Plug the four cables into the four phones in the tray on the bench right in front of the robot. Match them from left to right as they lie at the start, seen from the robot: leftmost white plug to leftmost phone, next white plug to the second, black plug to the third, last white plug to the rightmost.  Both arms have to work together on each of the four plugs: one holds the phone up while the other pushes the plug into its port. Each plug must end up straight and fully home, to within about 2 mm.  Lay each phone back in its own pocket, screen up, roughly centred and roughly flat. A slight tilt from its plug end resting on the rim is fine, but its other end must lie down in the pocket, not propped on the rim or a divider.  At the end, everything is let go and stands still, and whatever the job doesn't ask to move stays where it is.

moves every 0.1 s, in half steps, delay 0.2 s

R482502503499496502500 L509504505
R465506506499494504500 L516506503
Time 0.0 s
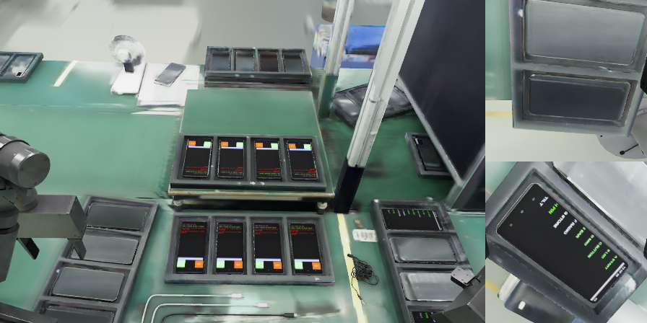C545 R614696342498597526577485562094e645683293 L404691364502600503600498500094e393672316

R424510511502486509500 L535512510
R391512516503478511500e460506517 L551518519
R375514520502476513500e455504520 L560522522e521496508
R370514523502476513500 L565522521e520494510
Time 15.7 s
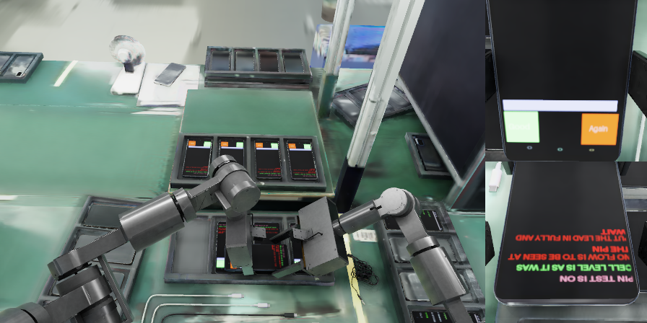C545 R523715379428570500498499600076e613678311 L508716379519598500501500400073e433650331

R498500499500500500488
R500500500500500500489
R500500500500500500489
hold
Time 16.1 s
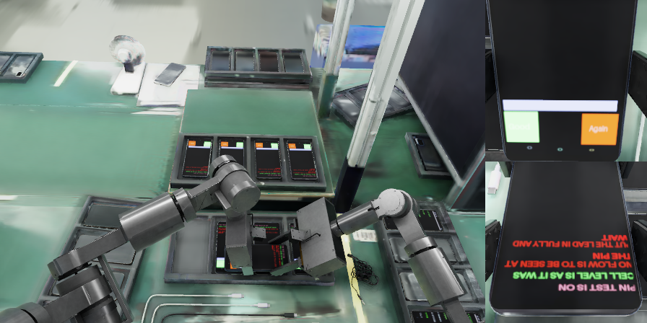C545 R523716379428570500499499600074e613679311 L508716378519598500501500400073e433650331

hold
L500500500500500500508
hold
L500498500500500500516
L500498500500500500516
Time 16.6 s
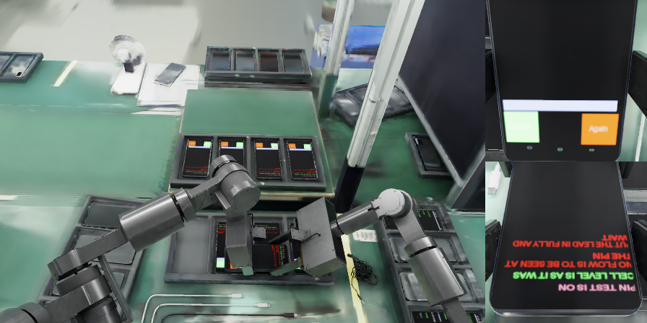C545 R523716379428570500499499600074e613679311 L508716378519598500501500400074e433650331

L497482495501500498500
L495464490501500496500
L483472464499500481480
L470488437499500466480
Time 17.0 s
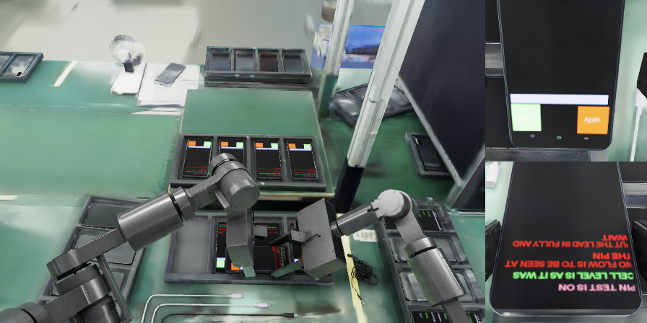C545 R523717379429571500499499600074e613679311 L508711378521598501501501400090e428653329

L461498428500500465474e397610439
L463498427499500466479e411602426
L468516439499500462479
L472534454499500460484
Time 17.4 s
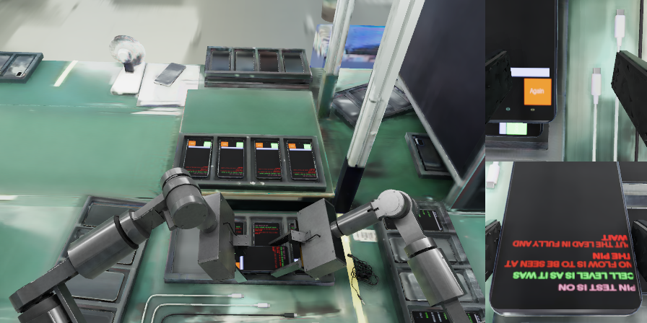C545 R523717379429571500499499600074e613679311 L502708364545589502502501400053e410669320

L482542476499500468494
L490548493497500474500
L500536500498500487500
L506522500
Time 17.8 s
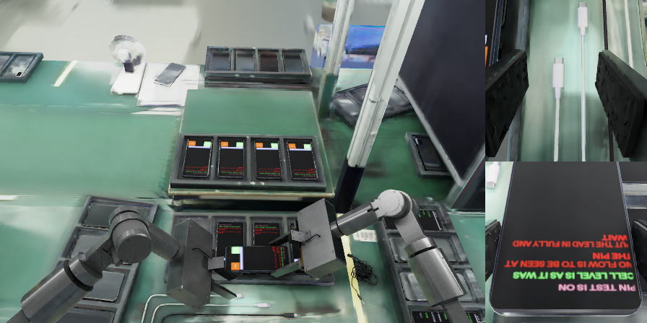C545 R523717379429571500499499600074e613679311 L499715359566575501501500400039e398683306

L509518498
L509514498
L504508499
hold
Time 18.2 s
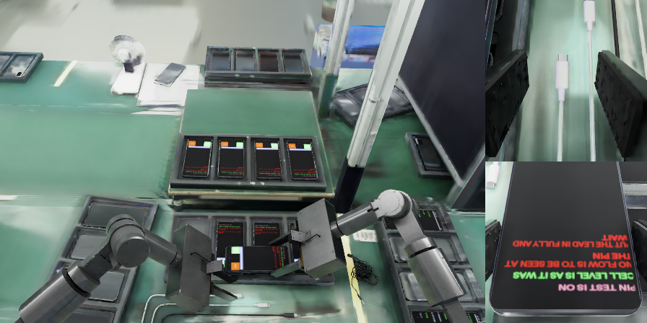C545 R523717379429571500499499600074e613679311 L499719359567574501502499400038e397685303

hold
hold
L504508499500502500490
L506516500500504500490
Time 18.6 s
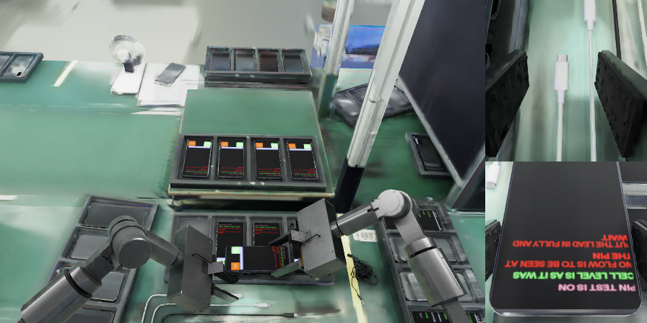C545 R523717379429571500499499600074e613679311 L500720359567574501502499400038e398685303

L508518500500504500487
L508518500502504501489
L504516499
L502514501
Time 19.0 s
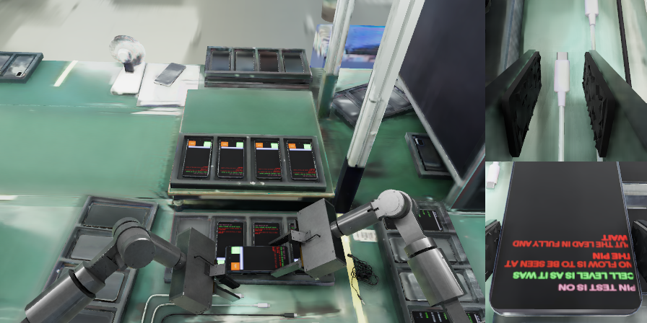C545 R523717379429571500499499600074e613679311 L501723359567574499499500400021e398685303

L502510501
L502508501
L500504500
hold
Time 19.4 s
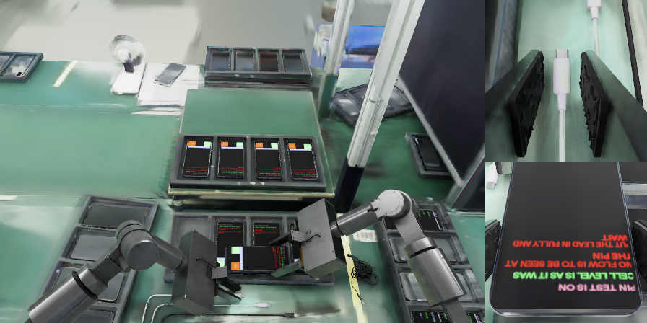C545 R523717379429571500499499600074e613679311 L502726359567574499499500400020e399686303

hold
hold
L500500500500500500490
L500500500500500500490
L500500500500500500486
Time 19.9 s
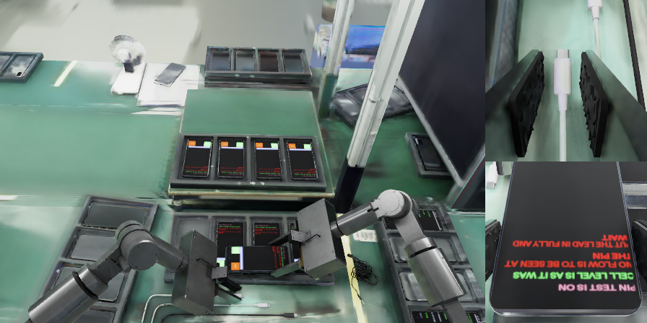C545 R523717379429571500499499600074e613679311 L502726359567574499499500400014e399686303

L500500500500500500488
L500498500500500500492
L500498500500500500492
L484480504500500500492
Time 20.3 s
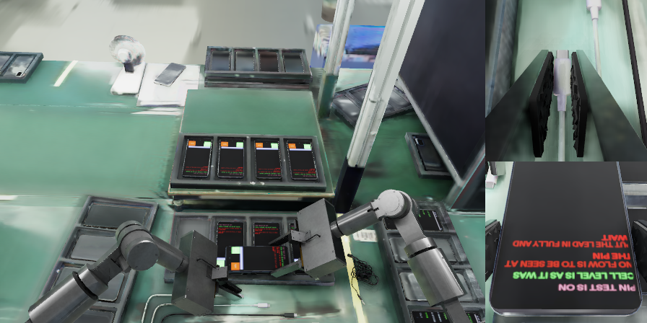C545 R523717379429571500499499600074e613679311 L502726359567574499499500400009e399686303

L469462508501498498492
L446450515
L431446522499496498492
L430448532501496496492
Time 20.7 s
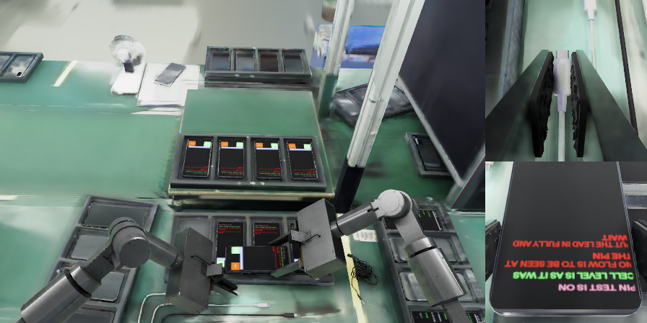C545 R523717379429571500499499600074e613679311 L496719360568574499499500400009e394684304

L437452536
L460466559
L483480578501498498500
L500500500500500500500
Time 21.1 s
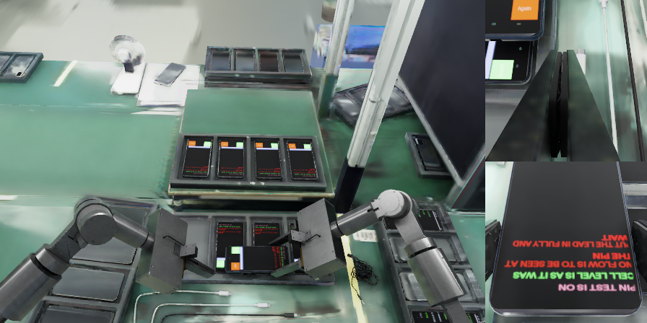C545 R523717379429571500499499600074e613679311 L483711369568573501501501400000e387679307

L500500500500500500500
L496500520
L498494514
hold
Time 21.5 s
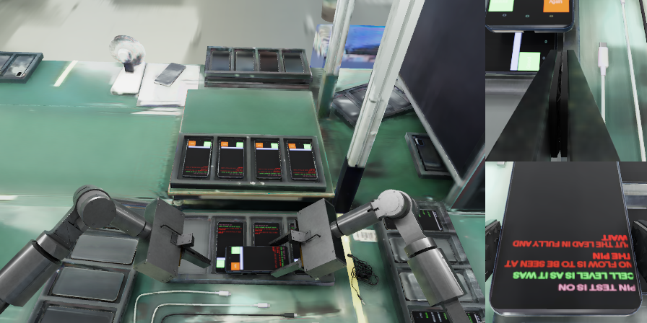C545 R523717379429571500499499600074e613679311 L482709375569572503502501400000e387677310

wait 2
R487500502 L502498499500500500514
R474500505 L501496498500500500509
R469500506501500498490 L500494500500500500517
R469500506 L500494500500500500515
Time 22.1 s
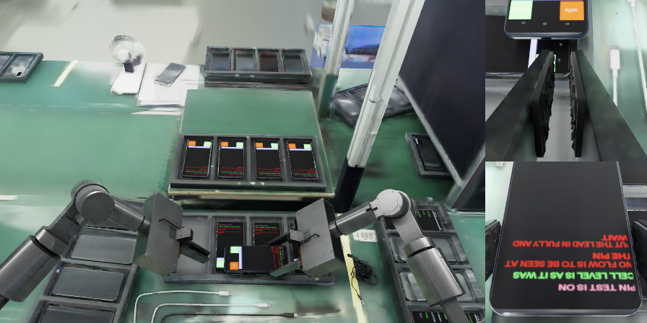C545 R521717379429570500499499600074e611678312 L482709374569572502502501400010e387676311

R480498503 L504494495500500500510
R494498500 L505496491500502500506
L521502462499506502500
L536506435499510504500
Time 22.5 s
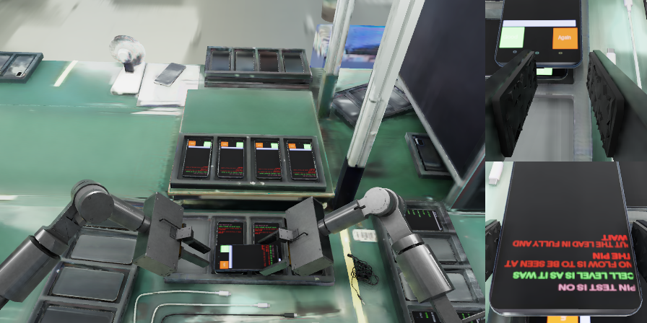C545 R517717380430571500498499600074e608677313 L483708373569572502501501400030e387676310

L534518435499510504500
L528528446499508502500
Re489504495 L518538468
Re489504495 L505540491
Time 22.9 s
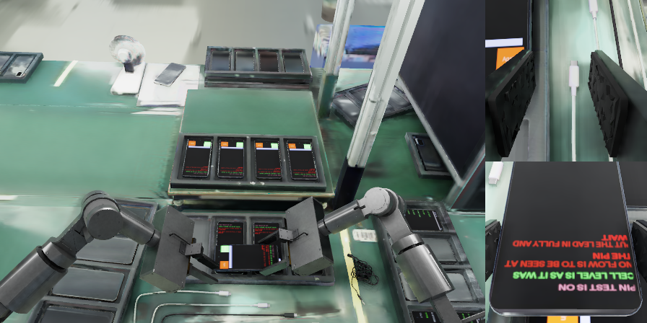C545 R517717380430571500498499600074e608677313 L489711361567574496494501400030e389679308

L504530499
L511520499
L511516499
L509516498
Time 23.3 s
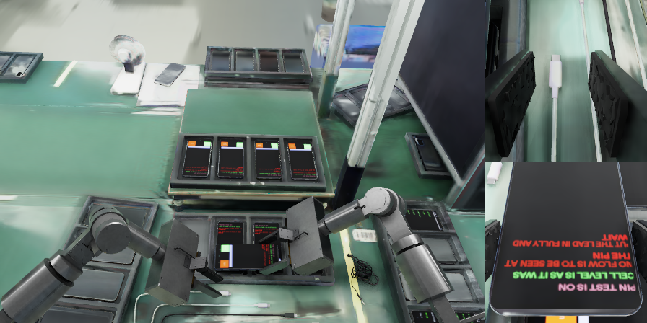C545 R517717380430571500499499600074e607677313 L490717359567574496494500400030e390682305

L506508500
hold
hold
hold
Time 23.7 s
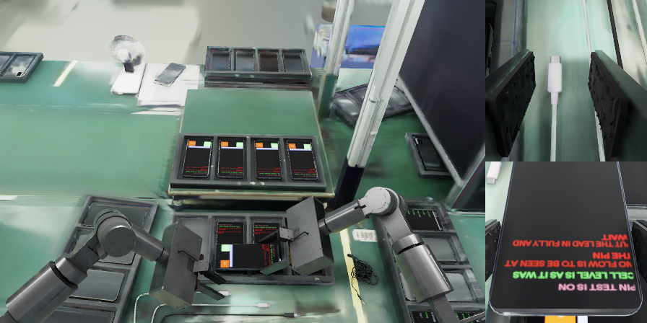C545 R517717380430571500499499600074e607677313 L492720359567574496494500400030e392683304

L503506505500500500489
L506514508500500500489
L507518506500500500495
L508520502
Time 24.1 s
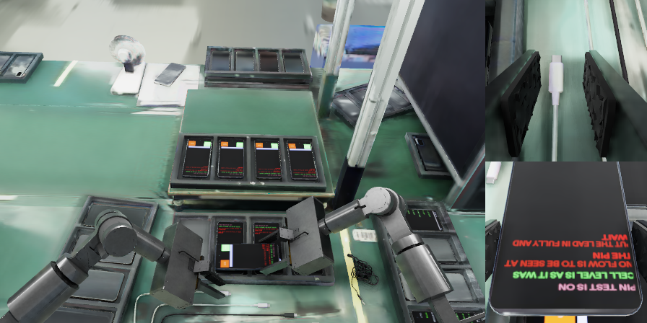C545 R517717380430571500499499600074e607677312 L492721360567574496494500400021e392683304

L506518502
L502514499
L502510499
L502508501
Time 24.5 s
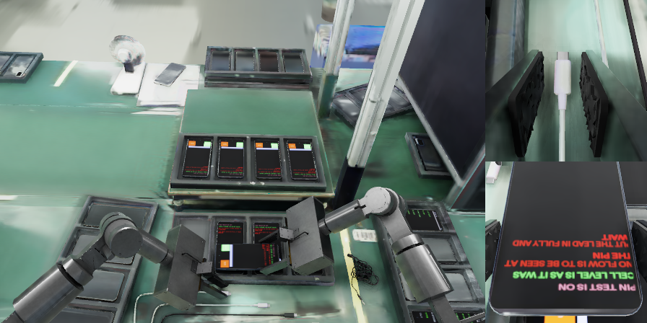C545 R517717380430571500499499600074e607677312 L493725361567574496494500400020e393683304

hold
hold
hold
hold
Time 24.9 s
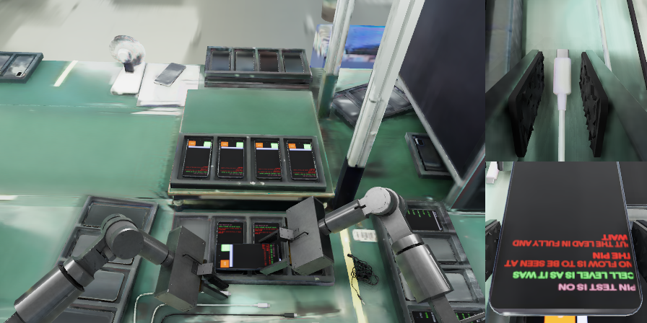C545 R517717380430571500499499600074e607677312 L494726361567574496494500400020e394684304

L500500500500500500491
L500498500500500500491
L500498500500500500485
L500498500500500500487
L500498500500500500492
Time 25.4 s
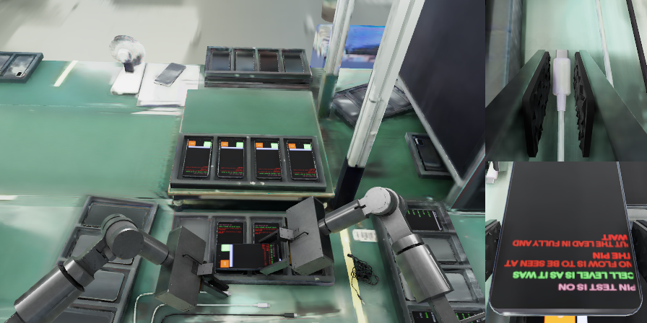C545 R517717380430571500499499600074e607677312 L494726361567574496494500400009e394684304

L500498500500500500492
L496486501500500500492
L492474500
L474458509501496498492
L458442521501492498492
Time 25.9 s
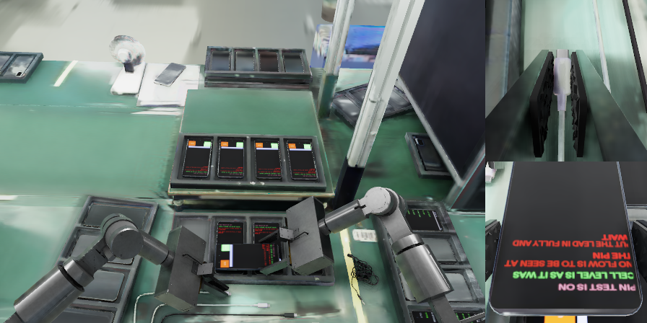C545 R517717380430571500499499600074e607678312 L493723360567574496493500400009e392683304

R524500497 L456442531501490498492
R550500492501500498490 L455444539501490496492
R535500494 L471464556
R511500499e498508491 L484476575
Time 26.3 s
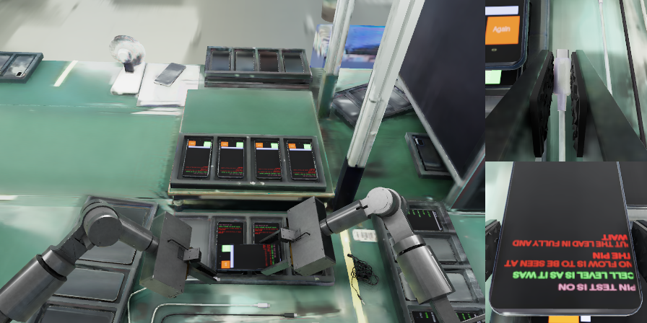C545 R521716379430571500498498600074e608678312 L485712366569572500500500400009e388679308

Re491504495 L496482565
L498488549
L508500521
L518508501
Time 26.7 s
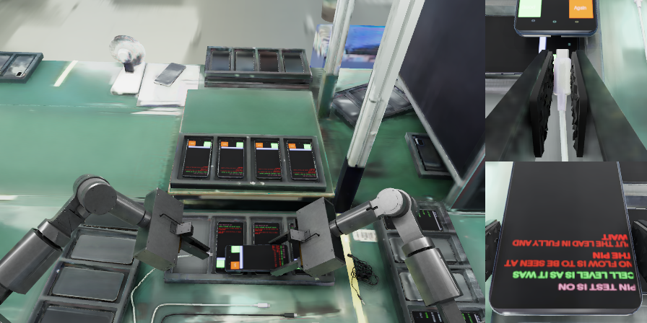C545 R523716379430572500499499600074e610679311 L482708379569572501501500400009e389673314

L518510495
L514510496
L509506498
hold
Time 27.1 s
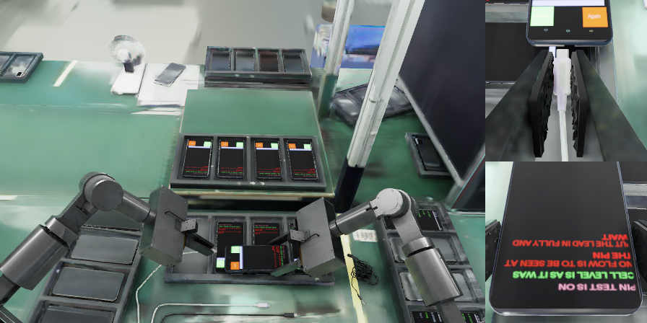C545 R523717379430572500499499600074e610679311 L485710380569572501501501400009e391673315

hold
hold
L502508499
L507518496498500499492
L507522496
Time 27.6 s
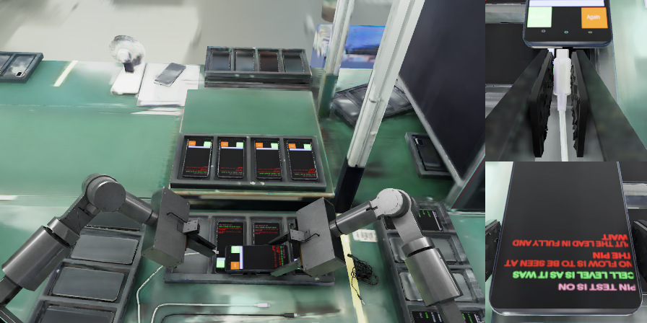C545 R523717379430572500499499600074e610679311 L486710379569572501501501400009e392674314

L507518498
L505510497
hold
hold
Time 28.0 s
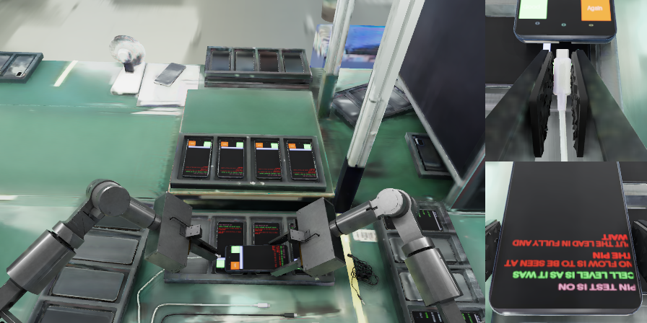C545 R523717379430572500499499600074e610679311 L487714379569572501501500400009e393675314

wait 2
L504504501
L506508500
L509506498
L511502499
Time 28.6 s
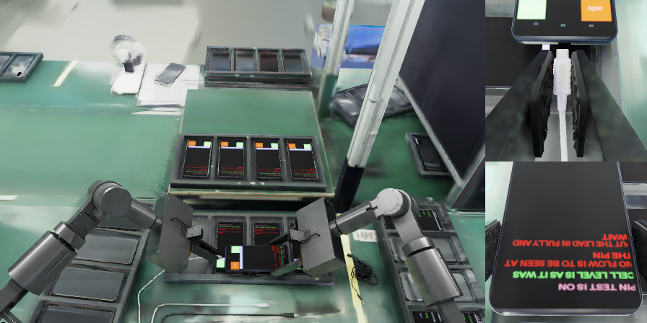C545 R523717379430572500499499600074e610679311 L488715379569572501501500400009e393675313

L515500500
L516498501
L515500500
L513500500
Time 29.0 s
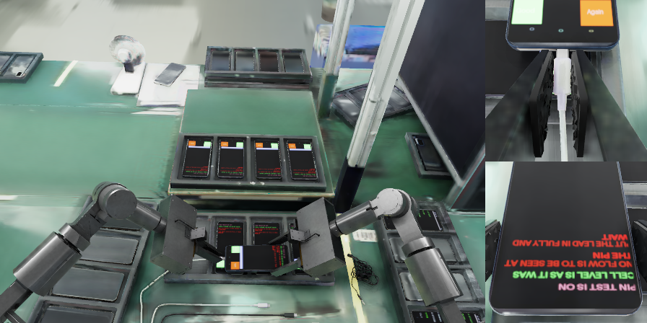C545 R524717379431572500499499600074e610679311 L490716379569572501501500400009e395675314

L508498500
hold
hold
hold
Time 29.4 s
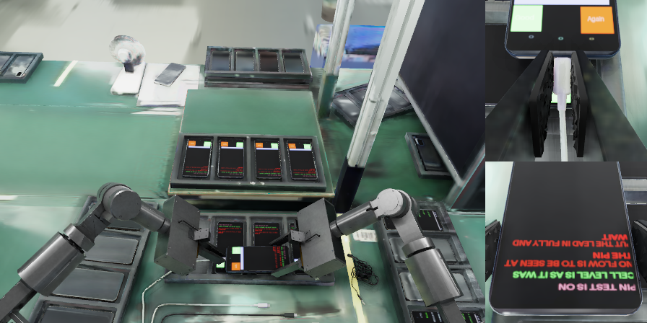C545 R524717379431572500499499600074e610679311 L491716379569572501501500400009e396675314

L500500500
L498498499
L496498499500500500514
L496500499
L498496499500500500510
L498494501
L506482500500500508520
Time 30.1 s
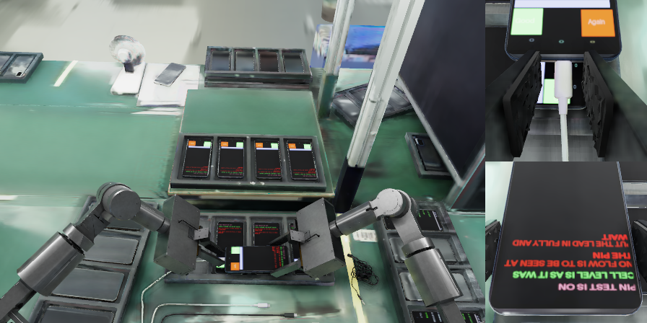C545 R523717379430572500499499600074e610679311 L492715378569572501501500400025e396675314

L515472500500500515519
L533482501501500534523
L549496502499500554518
L555496504502504559523
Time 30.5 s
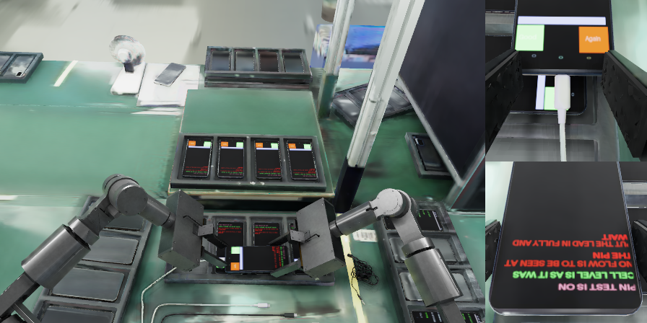C545 R523717379430572500499499600074e610679311 L494713378558581500502498400059e404668320

L557494506502504559518
L547496503502502544513
L533500501502500530508
L517506499500500515500
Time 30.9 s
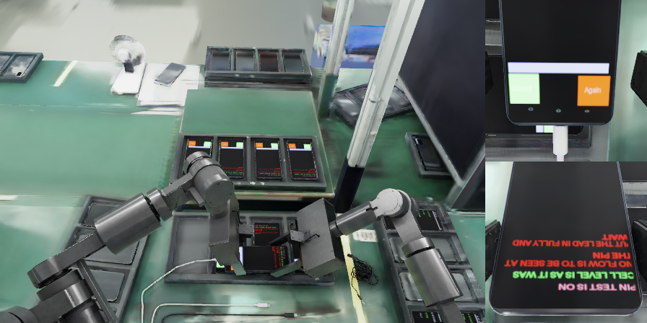C545 R523717379430572500499499600074e610679311 L507712378522597499500499400087e427652331

L510504501
L500504500
hold
hold
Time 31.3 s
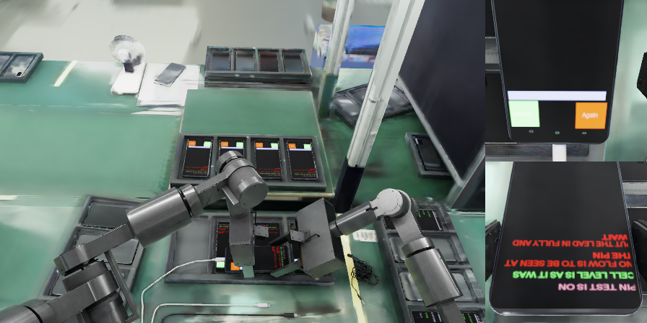C545 R523717379430572500499499600074e610679311 L508714378515599499501499400090e436647331

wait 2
L498506501
L495512503
L495514503501500498494
L493516502501500498494
L496510501500500500483
L498504499500500500484
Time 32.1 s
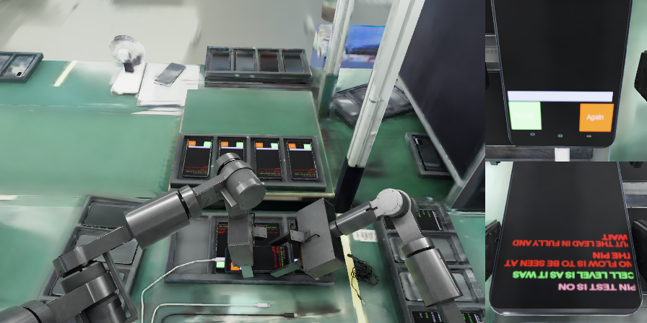C545 R523717379430572500499499600074e610679311 L507716379516599499501499400085e435648331

L500500500500500500487
L500502500500500500489
L500500500500500500489e506508493
L500500500500500500489e506508495
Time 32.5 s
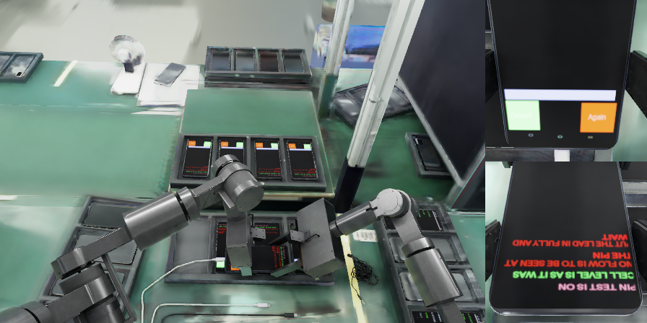C545 R523717379430572500499499600074e610679311 L507717379516599499501499400073e434649331

hold
hold
hold
hold
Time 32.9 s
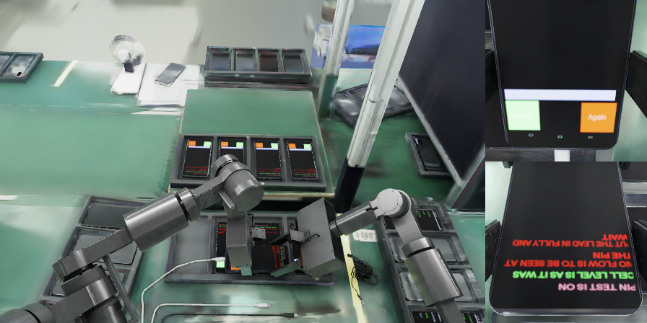C545 R523717379430572500499499600074e610679311 L507717379516599499501499400073e435649330

R500500500500500500509
hold
R502500501500500500520
R502500501500500500520
R521480500500500500506
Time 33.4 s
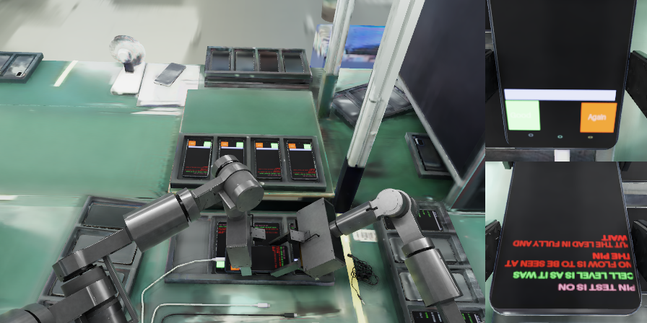C545 R523717379430572500499499600088e610679311 L507717379516599499501499400073e435650330

R540460499
R528462491 L480498505499476504490
R508470481501500498500 L462496508496454505490
R454494457500500494500 L451496511494444505490
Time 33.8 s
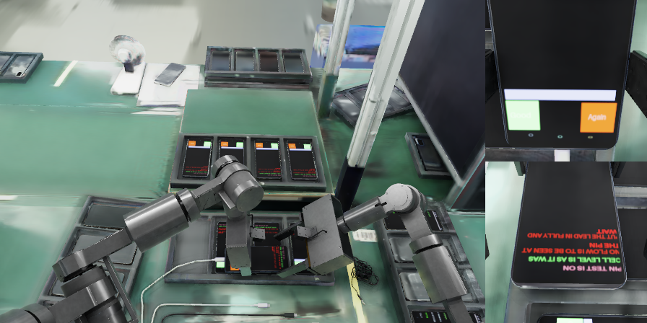C545 R527711379430571500499498600094e612679311 L506717379516599500505499400073e434650330

R406514437500500492500 L449496512494438507490
R390520428500500492500 L447496512494436507490
R388522428500500492500 L447494512494434507490
R432512455 L445496511494434507490
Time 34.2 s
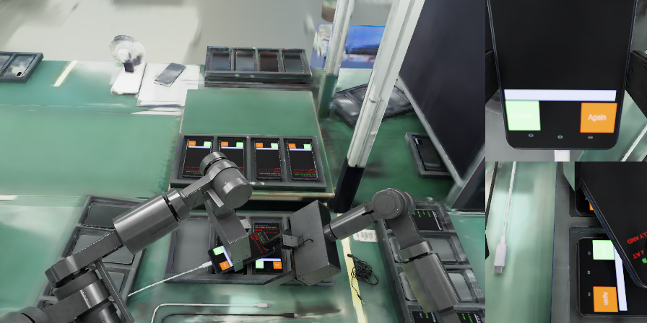C545 R512711367434575500499499600094e606681308 L495716381511599502552496415073e431653329

R478504483 L447496512494436507490
R497502497 L445496511494436507490e474492509
L447494512494436507490e471488512
L444494513494436507490
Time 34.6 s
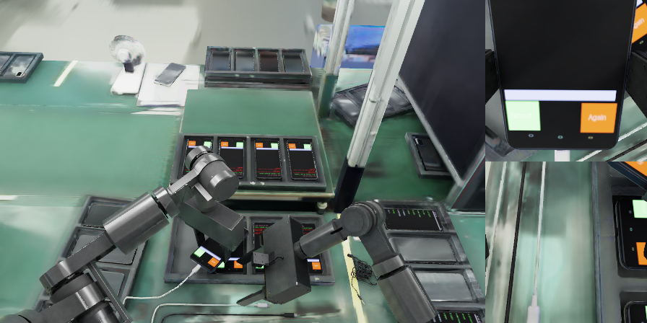C545 R503712360435576500499499600094e599683305 L483715383505600500588495452073e428655329

L447494512494436507490
L462512508494454505490
L476526505497472503490
L488530505499486502490e485500502
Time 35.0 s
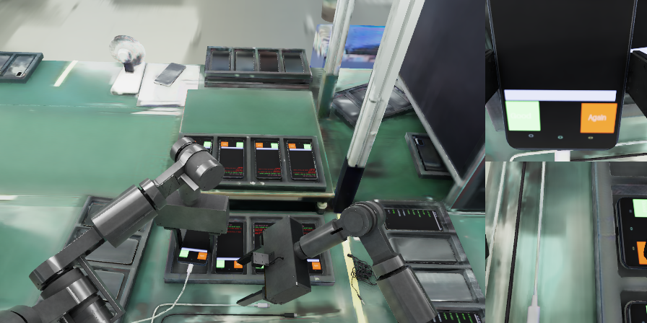C545 R503712360435576500499499600094e599683305 L473715386501600497600499494073e424654330

L497532503e484498504
L499524502
L501512504
L499506502
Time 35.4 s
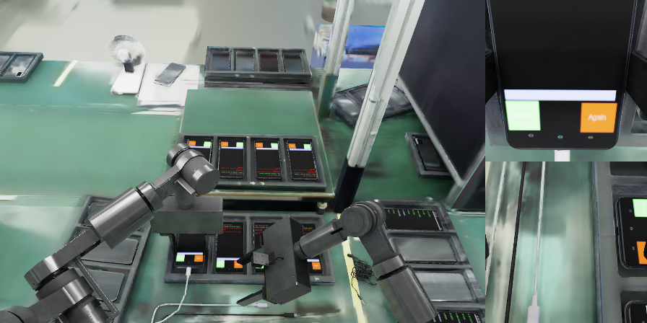C545 R503712360435576500499499600094e599683305 L471721386501600496600500501073e423654330

hold
hold
hold
R497514512499500504500 L500500500500500500507
R494526521500500508500 L500498500
